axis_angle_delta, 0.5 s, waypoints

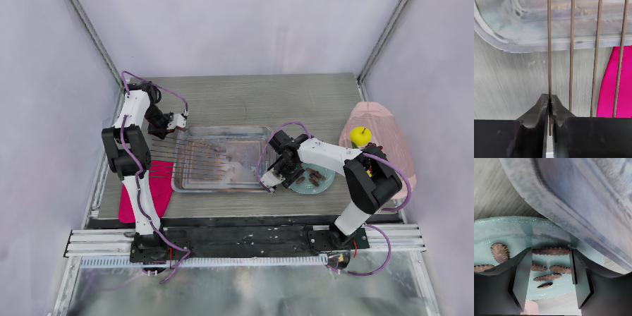R 263 -173 25, 5 5 -100, 76 64 7, 45. L 428 312 67, -5 -27 -96, -99 13 2, 2. Camera -154 37 941, 47 -1 -88, -5 -100 -1

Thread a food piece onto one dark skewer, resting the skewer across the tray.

right position: 0.2 0.3 3.3; rotation: 0.73 -0.69 -0.02 2.2; gripper: 4.3
left position: -1.5 0.3 5.0; rotation: -0.57 0.07 0.81 6.4; gripper: 0.0
